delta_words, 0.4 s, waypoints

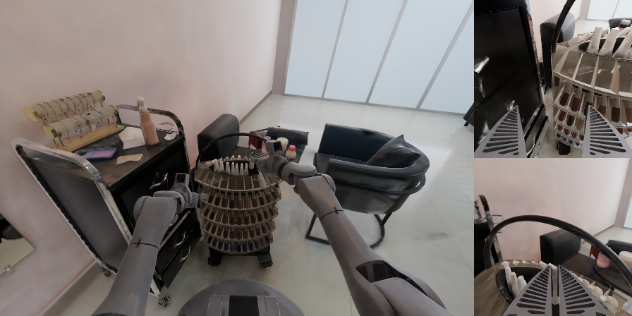R 78 477 748, -40 30 87, 91 0 42, 10. L -200 624 634, -1 64 77, 100 1 0, 119. Base. Camera 1314, 0 55 83, 100 -1 0

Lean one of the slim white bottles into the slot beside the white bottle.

R right 4 down 3 tipaway 0 close 6 L right 0 B500500500
